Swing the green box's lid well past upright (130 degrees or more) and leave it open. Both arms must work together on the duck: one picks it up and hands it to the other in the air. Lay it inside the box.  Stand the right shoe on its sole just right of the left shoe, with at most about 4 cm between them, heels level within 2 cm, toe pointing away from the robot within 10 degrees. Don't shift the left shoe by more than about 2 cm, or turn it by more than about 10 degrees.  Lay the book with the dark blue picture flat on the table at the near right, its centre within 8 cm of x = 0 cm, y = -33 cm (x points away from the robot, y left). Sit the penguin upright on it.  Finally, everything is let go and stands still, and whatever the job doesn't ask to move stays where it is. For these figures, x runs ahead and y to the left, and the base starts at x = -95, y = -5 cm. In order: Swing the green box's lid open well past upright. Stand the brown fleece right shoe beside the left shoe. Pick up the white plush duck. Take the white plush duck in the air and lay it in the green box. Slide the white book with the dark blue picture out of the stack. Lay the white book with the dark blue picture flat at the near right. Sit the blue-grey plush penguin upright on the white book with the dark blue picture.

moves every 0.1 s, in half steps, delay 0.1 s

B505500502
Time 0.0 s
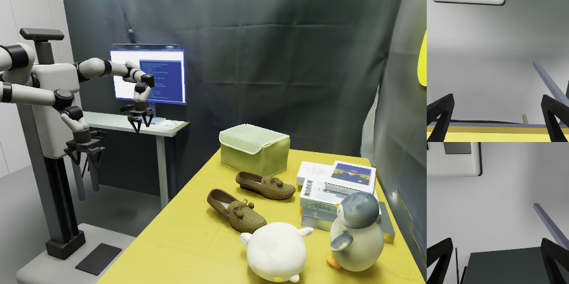C520 R380609481501600499594499465089e311522447 L412600567500600501531499595089e377536643

L497498497 B510500501
L496498495 B515500501
L497498497 B518500500
L497498497 B520500500
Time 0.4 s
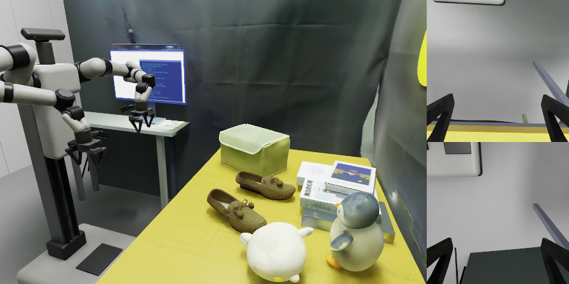C520 R382609480501600499594499465089e313522446 L414600567500600501531499595089e378536642

B520500500
B520500500
B520500500
B520500500
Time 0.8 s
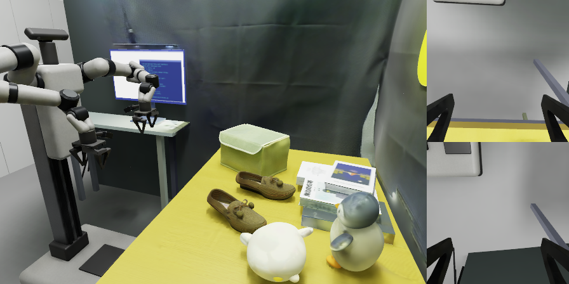C520 R387609479501600499594499465089e318522444 L418600565500600501531499595089e383536641

B519500500
B519500500
B519500500
B519500500
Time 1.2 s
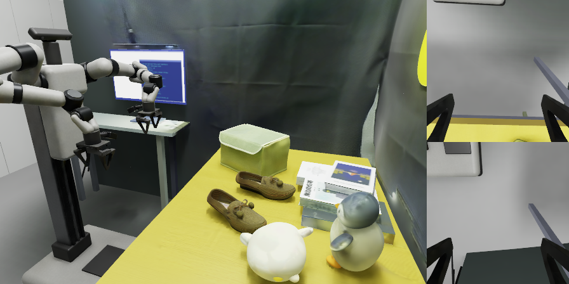C520 R391609477501600499594499465089e323522443 L423600563500600501531499595089e387536639

B520500500
B520500500
B520500500
B520501500
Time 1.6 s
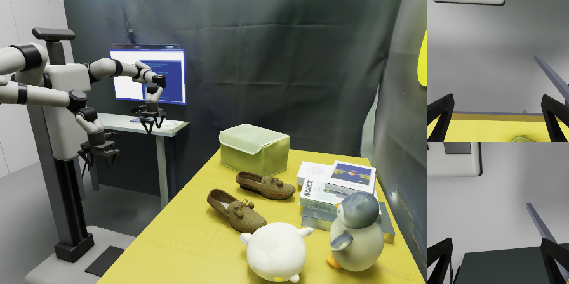C520 R396609475501600499594499465089e327522441 L428600562500600501531499595089e392536637

B519501500
B519501500
B519501500
B519501500
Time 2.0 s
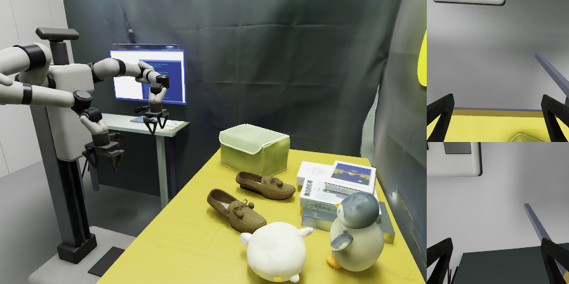C520 R401609474501600499594499465089e332522439 L432600560500600501531499595089e397536635

B520501500
B520501500
B520501500
B520501500
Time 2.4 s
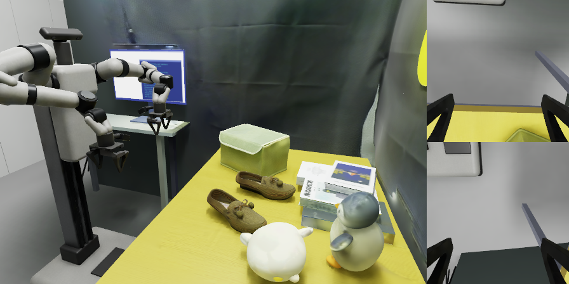C520 R405609472501600499594499465089e337522438 L437600558500600501531499595089e401536634

B519501500
B519501500
B519501500
B519501500
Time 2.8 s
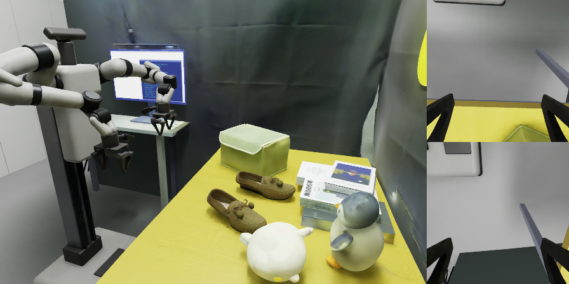C520 R410609470501600499594499465089e341522436 L441600556500600501531499595089e406536632

B520501500
B520501500
B520501500
B520501500
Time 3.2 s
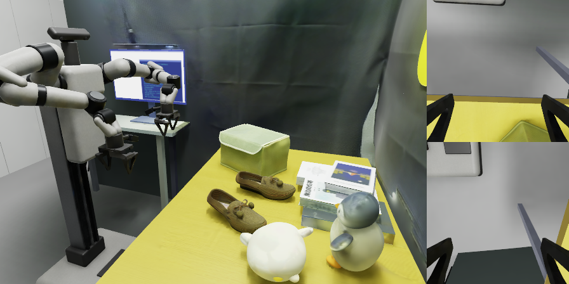C520 R415609468501600499594499465089e346522434 L446600555500600501531499595089e411536630

B520501500
B520501500
B519501500
B519501500
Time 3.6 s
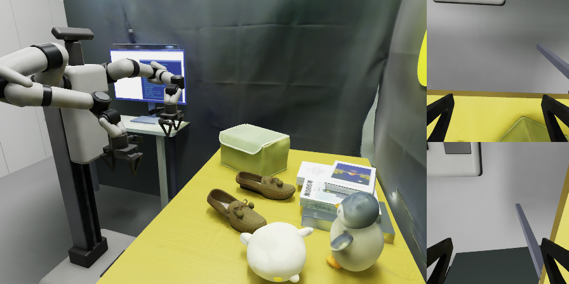C520 R419609467501600499594499465089e351522433 L451600553500600501531499595089e415536629

B519501500
B520501500
B520501500
B520501500
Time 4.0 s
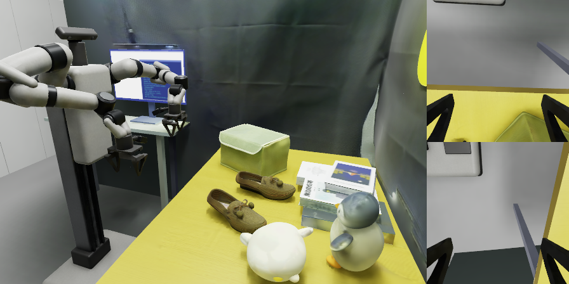C520 R424609465501600499594499465089e355522431 L455600551500600501531499595089e420536627

B520501500
B520501500
B519501500
B519501500
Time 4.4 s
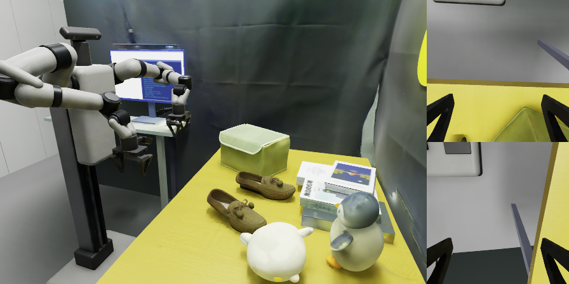C520 R429609463501600499594499465089e360522429 L460600550500600501531499595089e425536625

B519501500
B519501500
B520501500
B520501500
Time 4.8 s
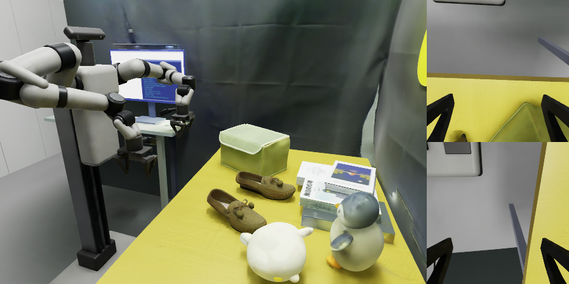C520 R433609462501600499594499465089e364522428 L465600548500600501531499595089e429536624

B520502500
B520502500
B520502500
B520501500
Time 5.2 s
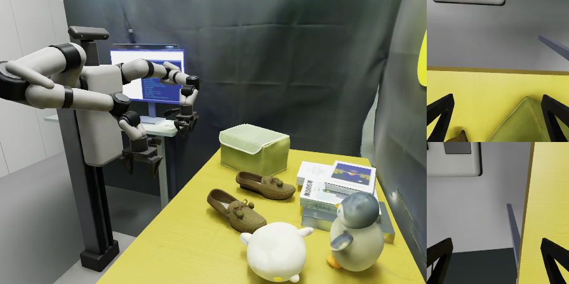C520 R438609460501600499594499465089e369522426 L469600546500600501531499595089e434536622

B520501500
B519501500
B519501500
B519501500
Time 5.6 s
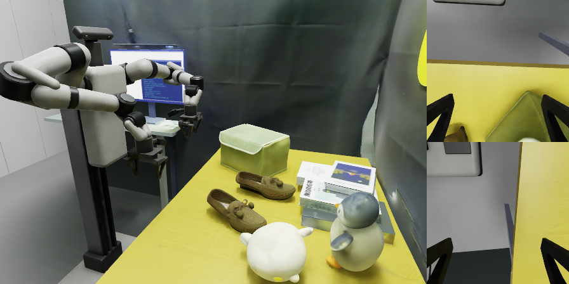C520 R443609458501600499594499465089e374522424 L474600545500600501531499595089e439536620

B519501500
B520501500
B520501500
B520501500
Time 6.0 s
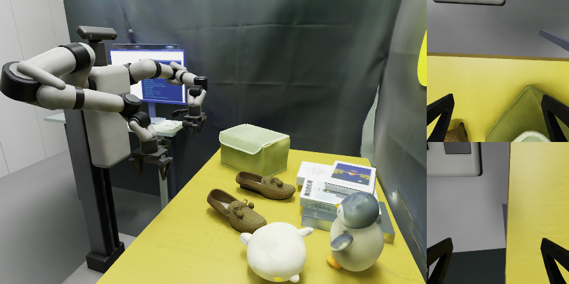C520 R447609457501600499594499465089e379522423 L479600543500600501531499595089e443536619

B520501500
B519501500
B519501500
B519501500
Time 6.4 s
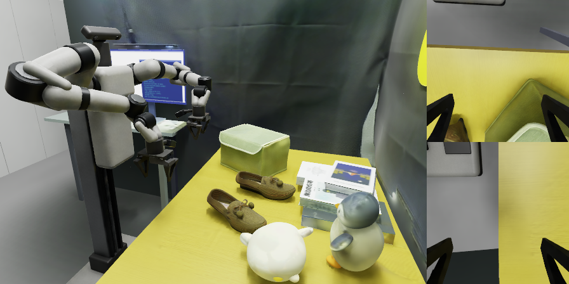C520 R452609455501600499594499465089e383522421 L483600541500600501531499595089e448536617

B519501500
B520501500
B520501500
B520501500
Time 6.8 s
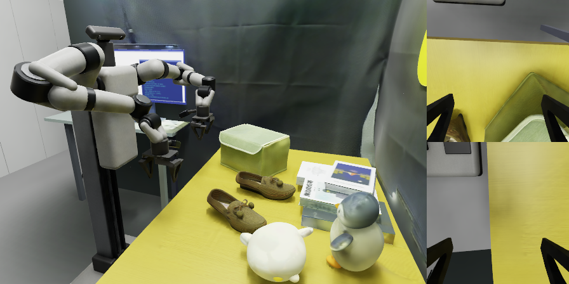C520 R457609453501600499594499465089e388522419 L488600540500600501531499595089e453536615

B520501500
B520501500
B514501500
B509501500
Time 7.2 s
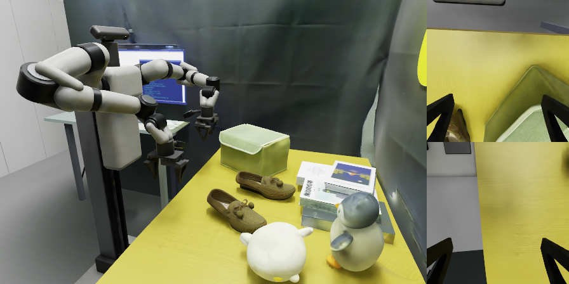C520 R461609452501600499594499465089e392522418 L493600538500600501531499595089e457536614

hold
hold
hold
hold
L506504498509504495460
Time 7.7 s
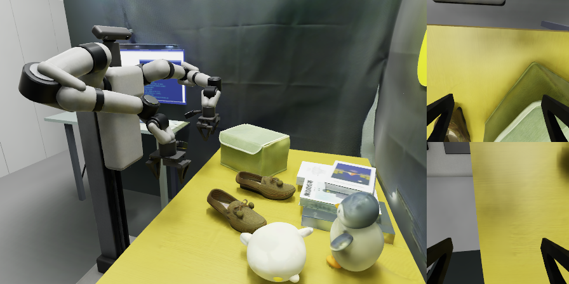C520 R463609451501600499594499465089e394522417 L494600538500600501531499595089e459537613

L509510495516508490460
L517520481529518479460
L527522475542526468460e555478434
L536518466548530463461e567428408
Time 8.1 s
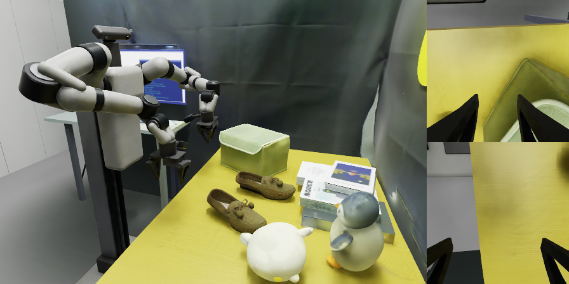C520 R463609451501600499594499465089e394522417 L494605537508598518539480590031e463540608

L557504464551532454476e571402383
L562506461556536448500e567400357
L555510457557538452500e557410335
L556504454551536454500
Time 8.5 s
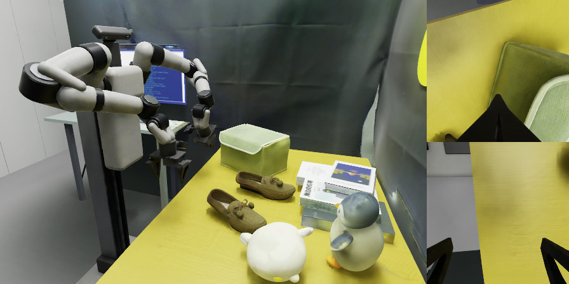C520 R463609451501600499594499465089e394522417 L499612534535581547546441567000e474528587

L552502449545534458500
L532502459534526471500e507464359
L517504470525518480500e496478393
L511498477509508488500
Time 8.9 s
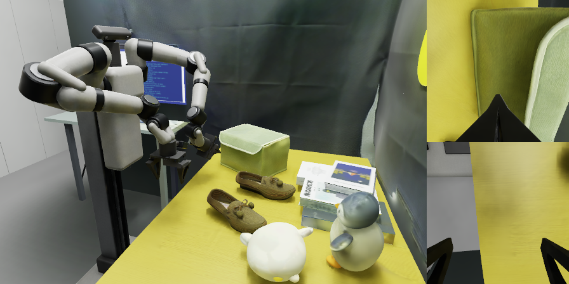C520 R463609451501600499594499465089e394522417 L506614528562554557540416536000e479519559

L509496490
L504498499
L504498499
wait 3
L512500509
L521502518
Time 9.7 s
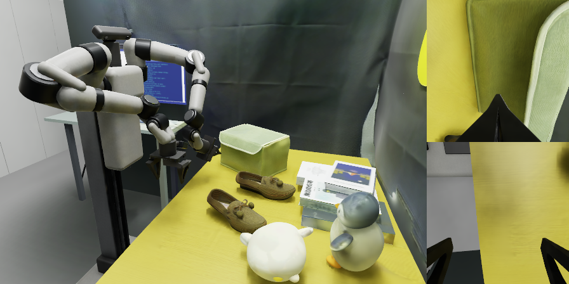C520 R463609451501600499594499465089e394522417 L507614526565551556538414533000e479518553

L543506536e492480496
L557508552503502501500e490476497
L559500545
L547498530
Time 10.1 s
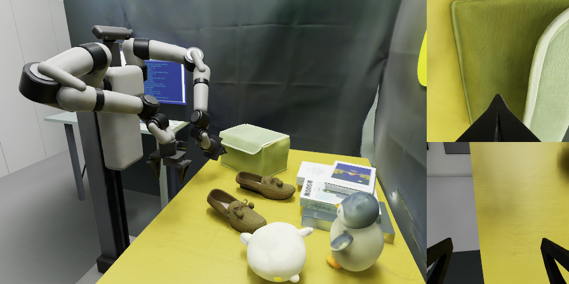C520 R463609451501600499594499465089e394522417 L516616533565551557538414534000e478515553

L531496527
L522492526
L509476514
L503460508
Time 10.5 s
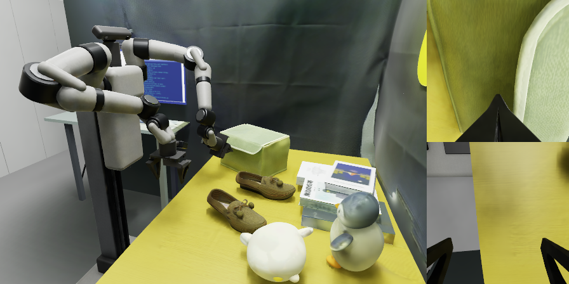C520 R463609451501600499594499465089e394522417 L522615537565551556538414534000e477513555

L501438502
L496426499
L506398504e462424514
L512380510e453416517
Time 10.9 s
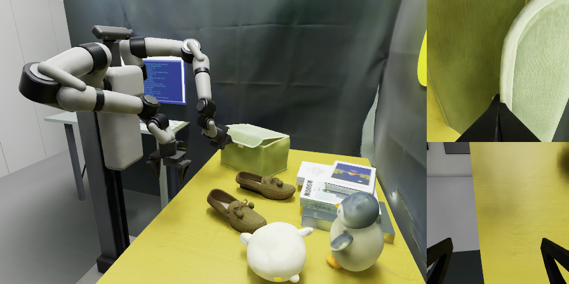C520 R463609451501600499594499465089e394522417 L522603537565551556539414533000e473505558

L529362521
L537358531
L550366544
L557378552
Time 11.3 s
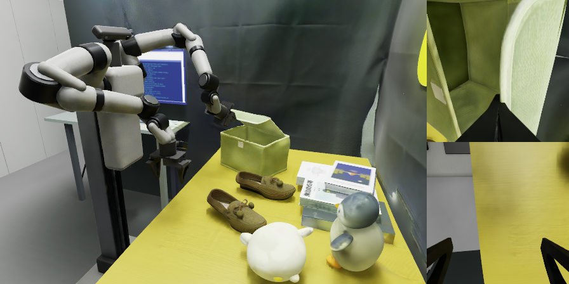C520 R463609451501600499594499465089e394522417 L527578541565551556540414533000e464490563

L572390565
L576402570
L581422577e505514549
L583438583e517526547
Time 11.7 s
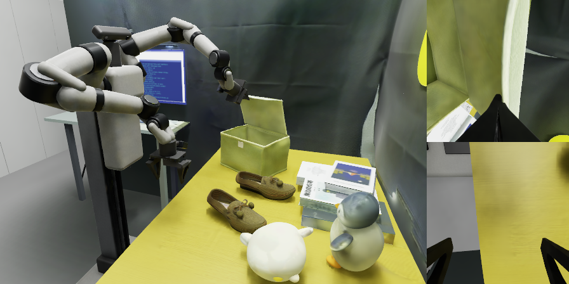C520 R463609451501600499594499465089e394522417 L541556552567550555538414533000e459486570

L581470588
L575488590
L569500575
L564502566
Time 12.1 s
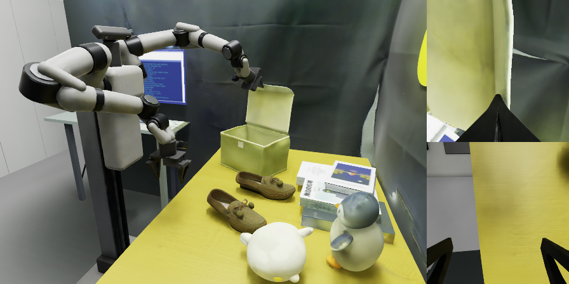C520 R463609451501600499594499465089e394522417 L559547567567550555538413533000e463491576

L545508550
L530506532
L514504510
L506506498e498496490
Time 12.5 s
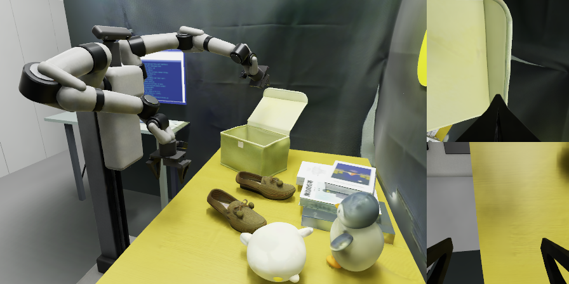C520 R463609451501600499594499465089e394522417 L567546577565550556538414534000e466495577

L501508497e497496492
L499504496
L501496496
L501498496
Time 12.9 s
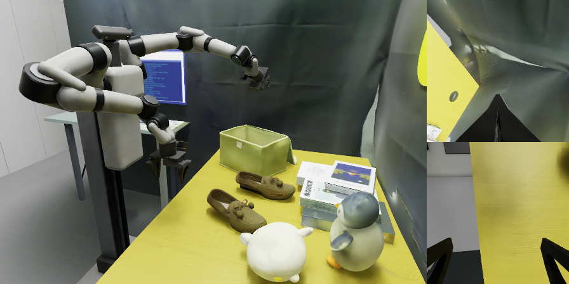C520 R463609451501600499594499465089e394522417 L567548578565551557538414533000e466495575

hold
hold
hold
hold
